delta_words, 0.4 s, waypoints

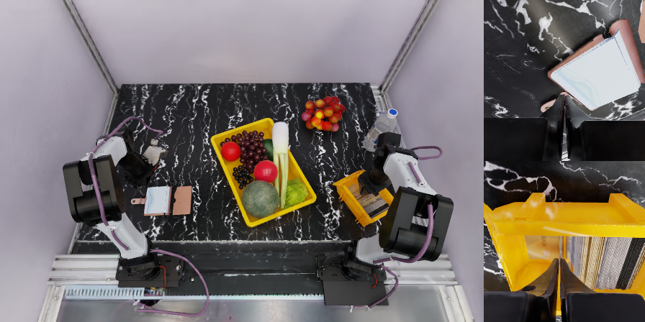R 396 901 406, 22 97 12, 47 0 -88, 1. L -347 929 427, 19 98 0, 83 -15 -54, 0. Camera 963, -1 86 50, 100 1 0

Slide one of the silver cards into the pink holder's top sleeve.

R right 1 away 5 tipaway 0 close 1
